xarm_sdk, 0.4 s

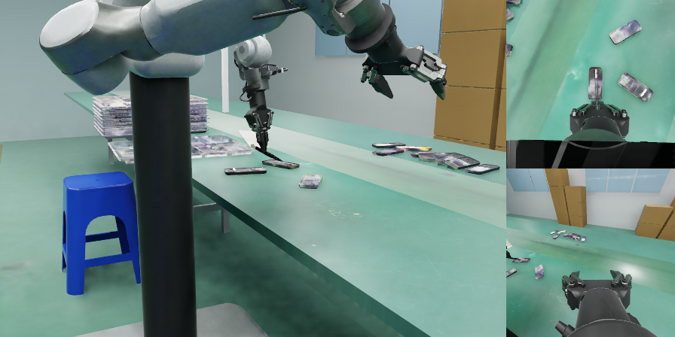R 297 -463 240, 77 29 -57, 37 -93 2, 89. L 340 191 42, 7 -17 -98, -93 -38 0, 7. Camera -288 -1091 300, 41 89 -22, 91 -42 0
right.set_servo_cartesian([297.3, -462.8, 239.9, 177.6, -54.9, 23.6])
right.set_gripper_position(850)
left.set_servo_cartesian([340.5, 190.8, 41.7, 179.8, -10.7, -67.8])
left.set_gripper_position(67)

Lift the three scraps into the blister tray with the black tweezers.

left.set_servo_cartesian([343.0, 185.8, 36.0, 179.9, -11.0, -67.8])
left.set_gripper_position(57)
